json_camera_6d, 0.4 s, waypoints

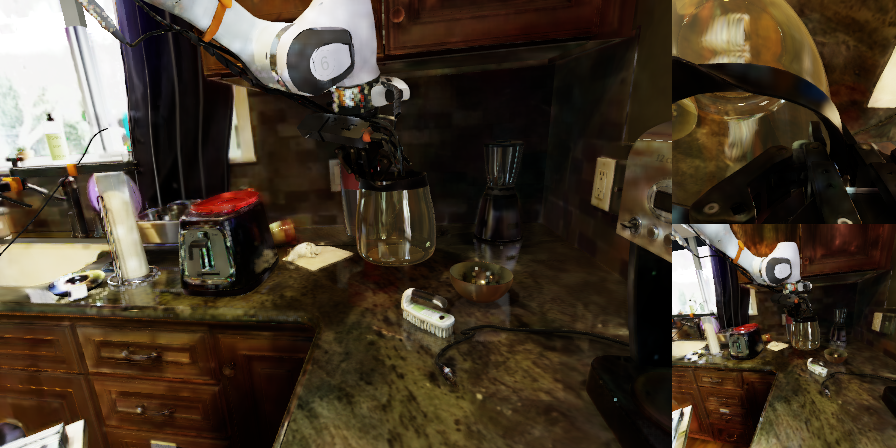R 66 -74 717, 17 79 59, -77 -27 58, 11. Camera 369, -6 -96 -27
{"arm": {"position": [0.066, -0.074, 0.717], "rotation": [-0.617, 0.556, -0.557, -0.768, -0.272, 0.580], "gripper": 0.011}}

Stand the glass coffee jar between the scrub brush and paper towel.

{"arm": {"position": [0.087, -0.026, 0.818], "rotation": [-0.560, 0.559, -0.611, -0.820, -0.267, 0.507], "gripper": 0.000}}
